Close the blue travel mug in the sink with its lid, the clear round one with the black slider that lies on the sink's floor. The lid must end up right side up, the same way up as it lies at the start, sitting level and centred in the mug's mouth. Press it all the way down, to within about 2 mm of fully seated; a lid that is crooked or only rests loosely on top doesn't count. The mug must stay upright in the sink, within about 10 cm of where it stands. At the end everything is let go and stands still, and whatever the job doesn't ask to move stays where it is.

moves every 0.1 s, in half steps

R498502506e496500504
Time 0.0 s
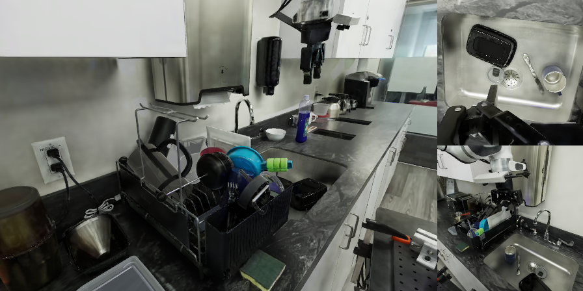C520 R576515437512599508439513422084e638435335

R494510521e483500515
R485524545502502498500e462502533
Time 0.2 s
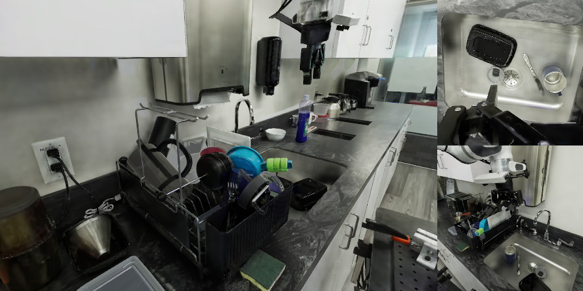C520 R576515437512599508439514422084e637435335

R478542578504502496500e440504557
R470562609504502494500e416512584
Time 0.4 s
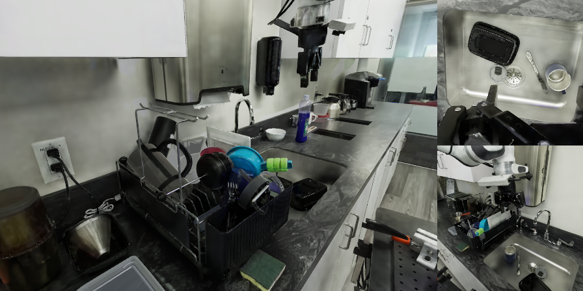C520 R575518442512599509439515422084e634435338

R464584635503502492500e398524612
R459612655501500492500e390540637
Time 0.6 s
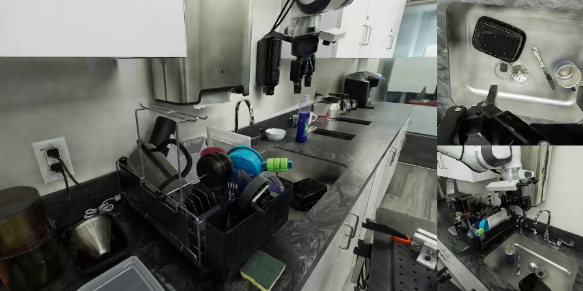C520 R574523447514599510438516423084e630435342

R460640667499500492500e387558659
R463668675498500494500e393582674
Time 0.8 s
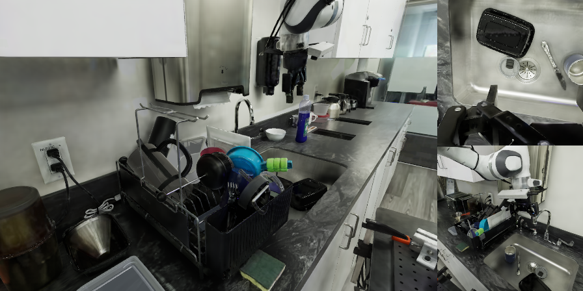C520 R571535461516598510438518424084e621439355

R471694675e405604684
R479718670494500500500e424628688
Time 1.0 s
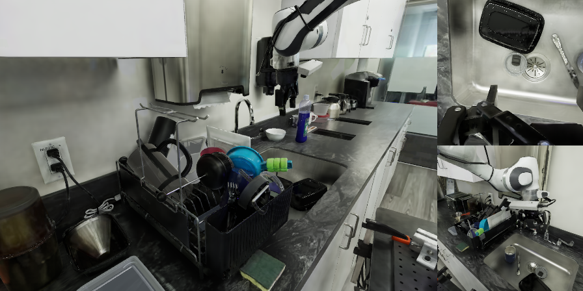C520 R570550472517598509438518424084e614446367

R483658624e452602638
R491670615494500504500e468616635
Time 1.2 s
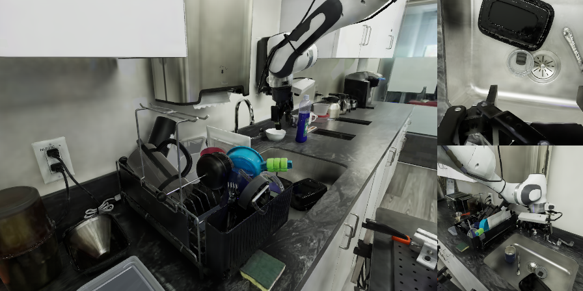C520 R570565480517598507437516424084e610454378

R496682609495500508500e482630630
R506712606495502512500e494652633
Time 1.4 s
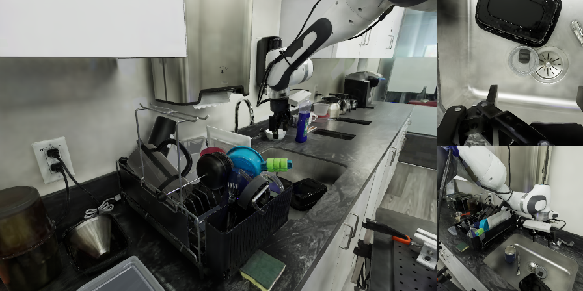C520 R570578486515599506436514424084e609462387

R517738599493506517500e506670632
R524742584493508517500e517678621
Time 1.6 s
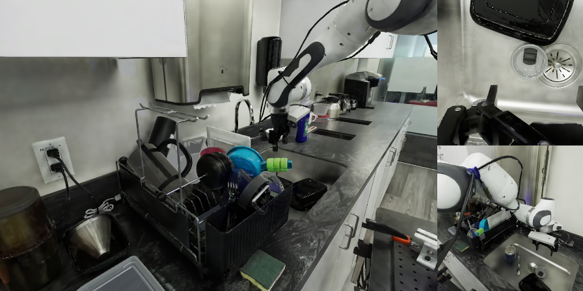C520 R572591491513599504435512425084e609470394

R525728568495508518500e526676600
R520698553495508518500e530660578
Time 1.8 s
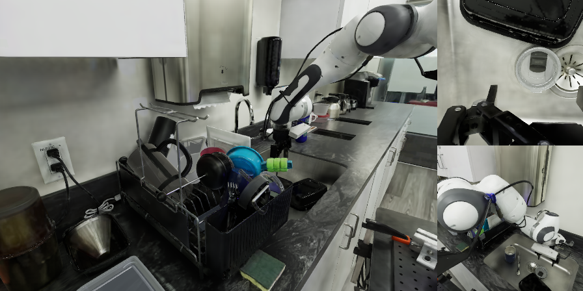C520 R576614495508600501432506427084e611485403

R517662543497508516500e530638558
R511620535499508514500e527610540
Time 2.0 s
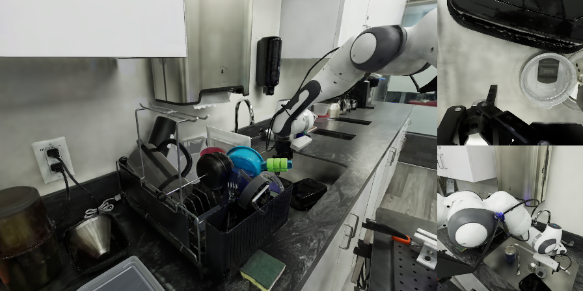C520 R578627496505600499430503429084e613494407

R502576530501504510500e518578525
R496536524503502508500e511548513
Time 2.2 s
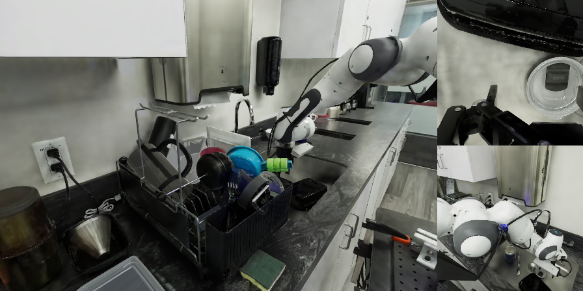C520 R579634497503600499428501430084e614499409

R492512521
R491498517
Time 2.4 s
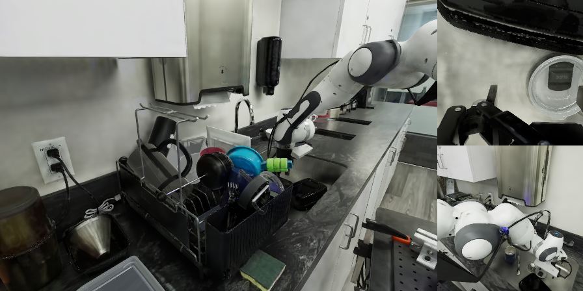C520 R579634498502600499428501431084e615501409

R493496515
R495498512
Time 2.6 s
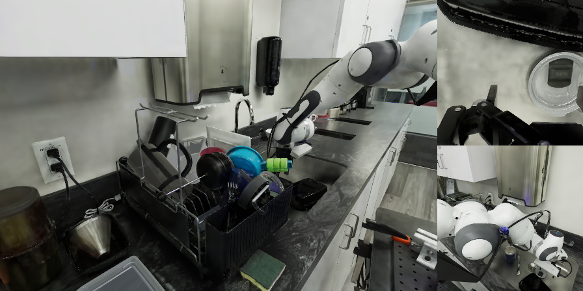C520 R578634499501600500428501431084e615501409

R499500508
R498502506
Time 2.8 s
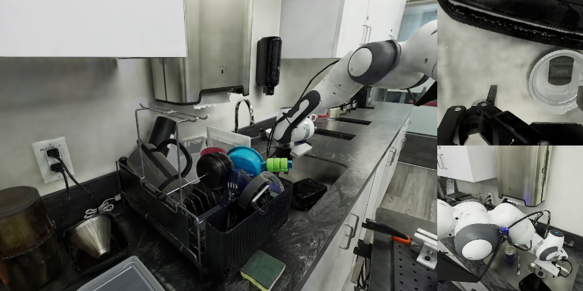C520 R578634499501600500428501431084e615501409

R500504504
R500504502
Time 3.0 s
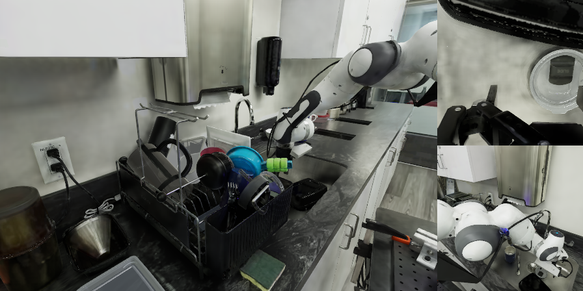C520 R578634500500600500428501430084e615502410

hold
hold
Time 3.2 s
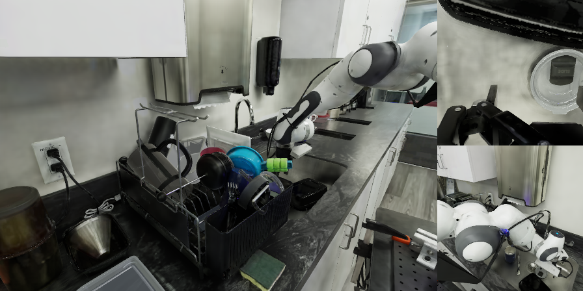C520 R578634500500600500428500430084e615502410

hold
hold
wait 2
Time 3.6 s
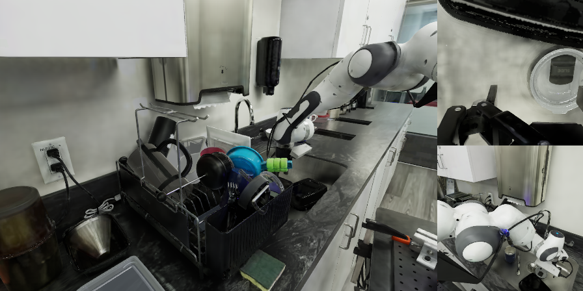C520 R578634500500600500428500430084e615502410

R500504502500500498460
R498510502500500498460
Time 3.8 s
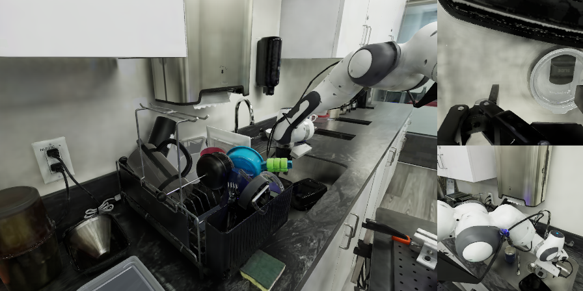C520 R578634500500600500428500430076e615502410

R498514504500500498460
R496518504498498498460
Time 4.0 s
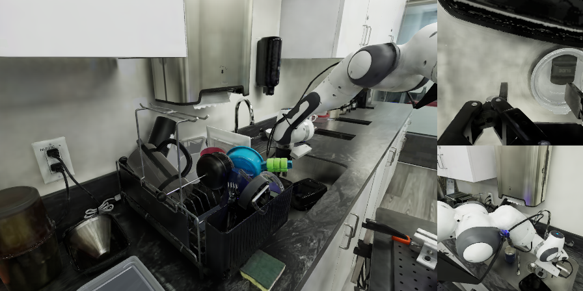C520 R578635500500600500428500430059e615503410

R494518504498498498468
R494518504498500498477
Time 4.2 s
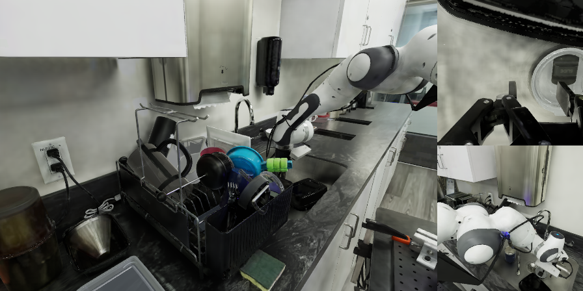C520 R578636500500600500429500430046e615504410

R496518504500500498485
R496518504500500498494
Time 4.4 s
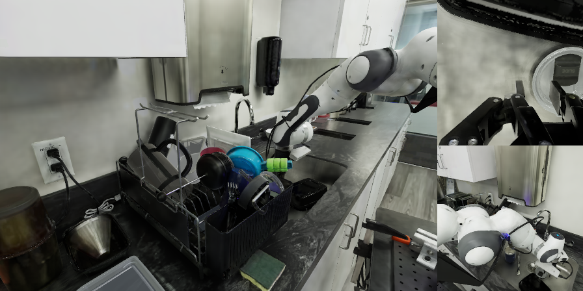C520 R577638501500600500428500430031e615506410

R496516504
R496516502
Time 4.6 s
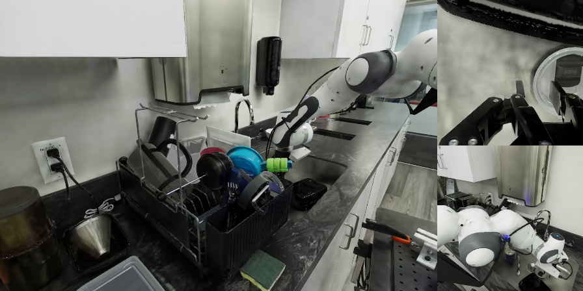C520 R577639501500600500428500430031e615507410

R496516502
R496516500
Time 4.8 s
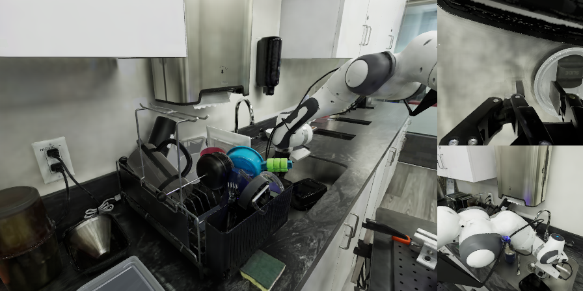C520 R577640501500600500428500430031e615509411

R496518500
R496518500
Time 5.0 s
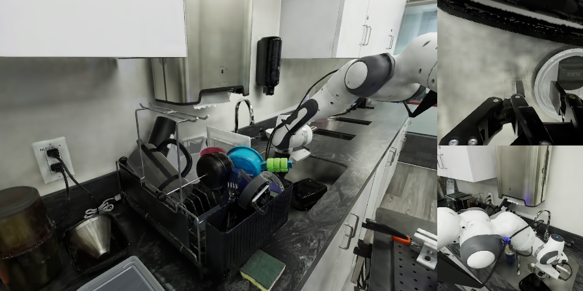C520 R577641501500600500428500430031e615509411

R496518502
R500500500500500500500
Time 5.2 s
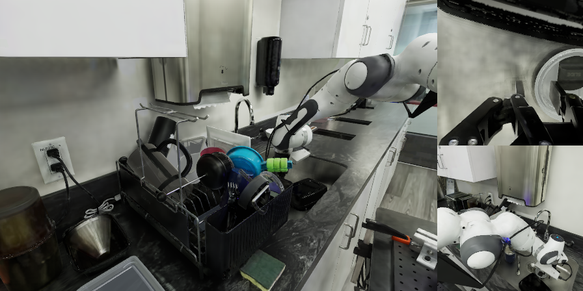C520 R577641501500600500428499430031e615510411

hold
hold
hold
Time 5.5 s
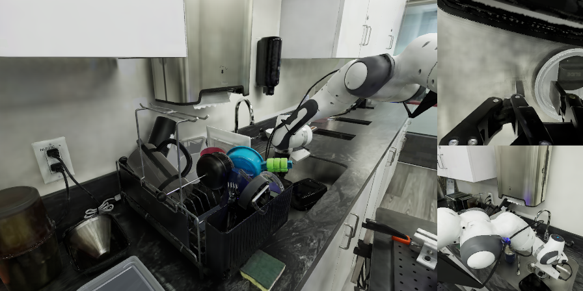C520 R577641501500600500428499430031e615510411

R500500500500500500469
R500500500500500500469
